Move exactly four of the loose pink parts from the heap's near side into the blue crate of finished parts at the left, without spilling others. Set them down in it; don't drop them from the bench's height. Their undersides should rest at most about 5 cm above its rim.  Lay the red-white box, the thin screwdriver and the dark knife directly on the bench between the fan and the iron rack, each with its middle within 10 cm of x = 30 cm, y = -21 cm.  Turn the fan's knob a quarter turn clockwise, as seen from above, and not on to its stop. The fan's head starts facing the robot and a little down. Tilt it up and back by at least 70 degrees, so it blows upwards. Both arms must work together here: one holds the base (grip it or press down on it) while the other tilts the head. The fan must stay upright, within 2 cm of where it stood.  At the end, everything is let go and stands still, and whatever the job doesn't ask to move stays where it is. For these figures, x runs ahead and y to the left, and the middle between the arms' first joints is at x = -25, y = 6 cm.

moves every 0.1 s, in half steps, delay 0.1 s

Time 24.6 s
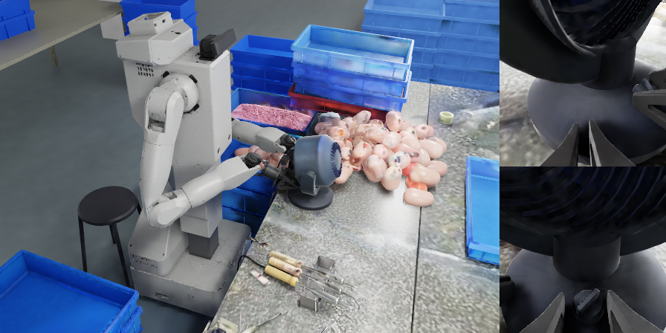C534 R552781625588529464462499407035e410787596 L563782640533521408406502467009e462786758

R496472499500482500500e472496504 L493536505508498506500
R493482498499470498500e457490488 L493536505508498506500
R488500490500470500500 L493536505508498506500
R489508498498466501500 L493536505506498506500
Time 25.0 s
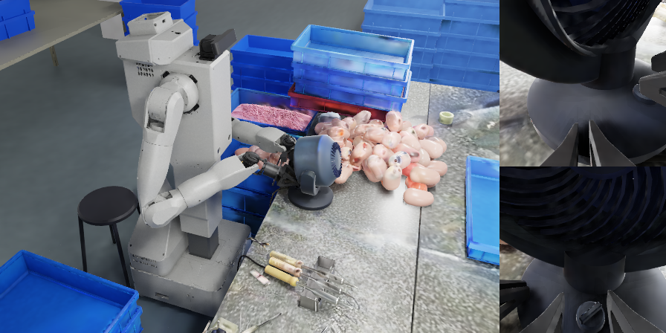C534 R552776627593529478477501403035e407786594 L563782640533521408406502467009e462786758

R496500489496468499500 L493536505506498506500
R501492480495468498500e493466420 L493536505508498506500
R505490483497468497500e496466425 L493536505508498506500
R503492486499468496500 L493536505508498506500
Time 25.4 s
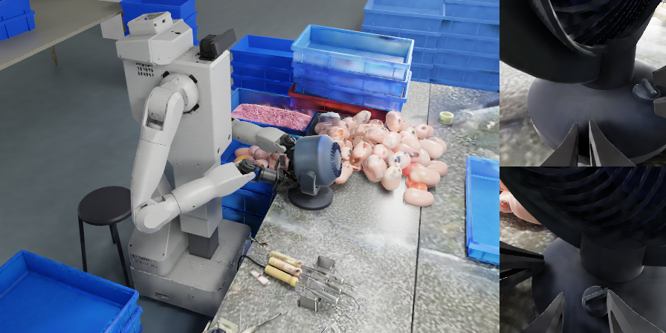C534 R551779627595531502502500400035e403780579 L563782640533521408406502467009e462786758

R502494489497466499500 L493536505506498506500
R503494486495468498500 L493536505506498506500
R506492481497470497500 L493536505508498506500
R507494485497468497500 L493536505508498506500
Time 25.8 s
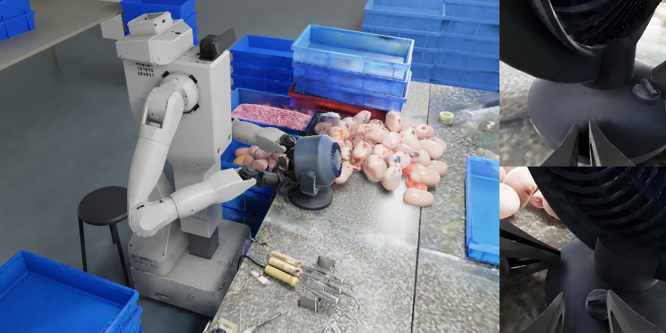C534 R550778628592531523524501403035e403774567 L563782640533521408406502467009e462786758

R512506487497482497500 L493536505508498506500
R519516489 L493536505506498506500
R514516497 L493536505506498506500
R504516505 L493536505508498506500
